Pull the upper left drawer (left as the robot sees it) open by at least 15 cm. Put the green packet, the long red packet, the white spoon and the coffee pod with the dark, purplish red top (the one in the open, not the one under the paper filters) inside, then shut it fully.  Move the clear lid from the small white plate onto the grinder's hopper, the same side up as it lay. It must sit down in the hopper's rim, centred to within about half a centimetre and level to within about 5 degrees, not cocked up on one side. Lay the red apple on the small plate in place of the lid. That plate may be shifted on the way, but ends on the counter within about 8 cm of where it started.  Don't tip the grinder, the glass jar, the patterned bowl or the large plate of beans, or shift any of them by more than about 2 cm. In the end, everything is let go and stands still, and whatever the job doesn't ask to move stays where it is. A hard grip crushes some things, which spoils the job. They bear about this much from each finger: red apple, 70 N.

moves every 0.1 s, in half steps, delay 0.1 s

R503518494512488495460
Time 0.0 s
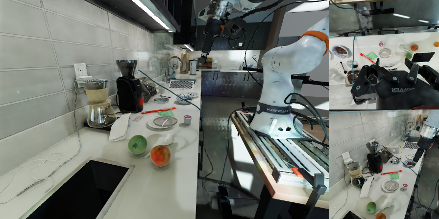C520 R542509409476597503470496405088e677435396

R505536486523478492460
R506550479533468489460
R506558475537462487460
R504560478537458487460
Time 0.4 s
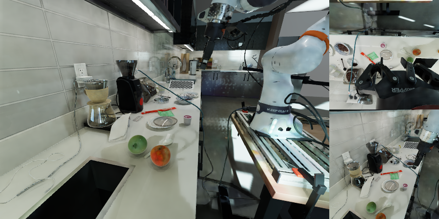C520 R543514407481597513482509402055e675434395

R502558480535456487460
R502556480535456487460
R502556480533454487466
R502556478533454487477
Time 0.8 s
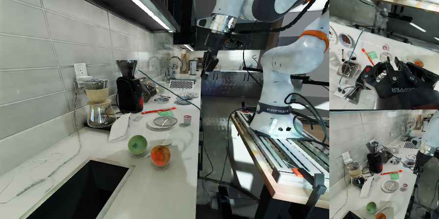C520 R544523403484595526503527404013e671432395

R502556478533452487487
R500554478531452485500
R500554478529452485500
R500552478529452485500
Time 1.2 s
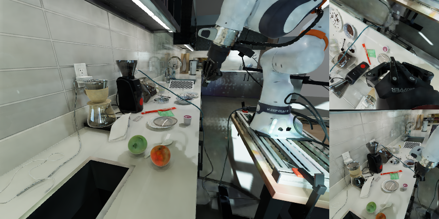C520 R545531400484591538527541413000e667429395

R500552478529450485500
R502552478527450483500
R502552476525450484500
R502552476525448484500
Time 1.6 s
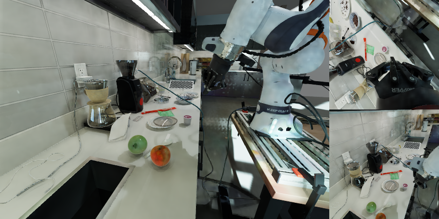C520 R546539397481587546549549428000e661427394

R502552476523448484500
R504552476523448484500
R504552476520448482500
R504552476520448482500
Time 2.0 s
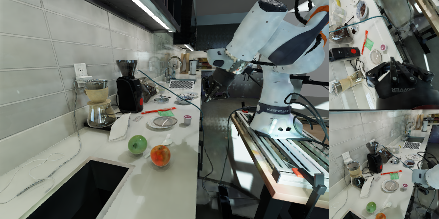C520 R547546394476583551569552449000e655425393

R502552476520448482500
R502552476520448482500
R500550478518450482500
R500550478518450480500e437488496
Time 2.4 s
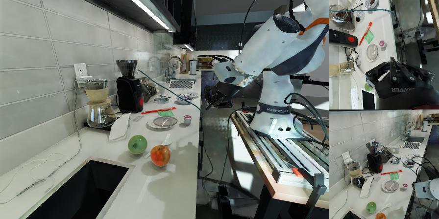C520 R548555390468579553584549478000e647423392

R500550478516450480500e434488498
R500552478516450478500
R502554476514450479500
R502554476514450479500
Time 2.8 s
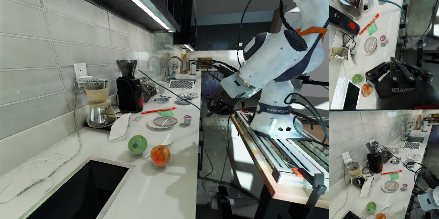C520 R549561387463577552591542501000e640422391

R500554478514448479500
R498554480514448479500
R496554482512450477500
R495554484512450477500
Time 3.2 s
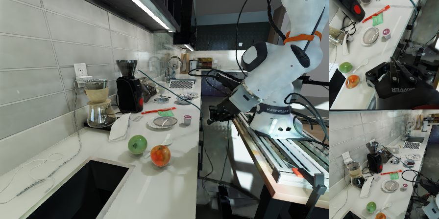C520 R550568386457577548590532528000e630421391

R493556485510450475500
R493556485510450475500
R493558485510452475500
R493558485510452475500
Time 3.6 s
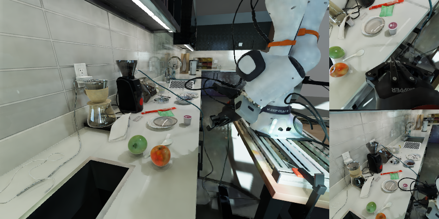C520 R550576385454578542583520553000e618422394

R491558489510452475500
R489558493510452475500
R490558497512452475500
R490558497512452475500
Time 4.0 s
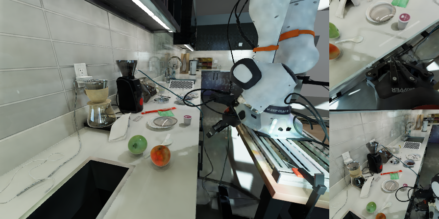C520 R550584384454582535568508573000e605425398

R490558497512450477500
R490542497506464483500
R490540499506468483500
R488536499507470485500
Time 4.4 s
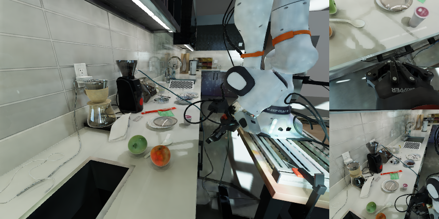C520 R550591383457586528551497586000e594429403

R488534499507470485500
R488526499505478489500
R490522501503480492500
R490520501503482492500
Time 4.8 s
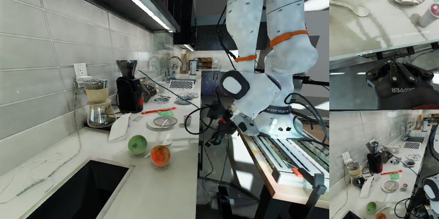C520 R550595383458587526541493591000e589431406

R490520501503480492500
R490522501503480490500
R492522501503478490500
R492518501501484492500
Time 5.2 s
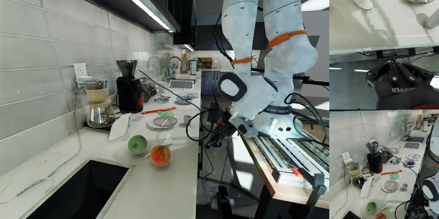C520 R550597383459588524532489594000e586433407

R494512499499490494500
R494506499500494496500
R492502499
R492500501
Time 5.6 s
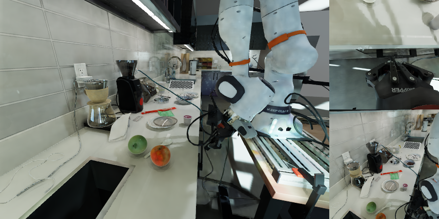C520 R550599383460589523529488595000e584434408

R492500501
R494500501
hold
hold
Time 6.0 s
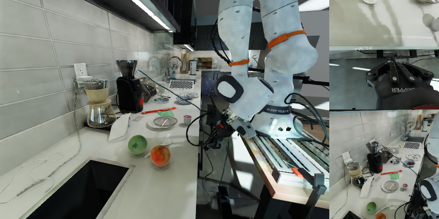C520 R549599383460589523528488595000e584434408

hold
hold
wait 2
R486524505
R473546513
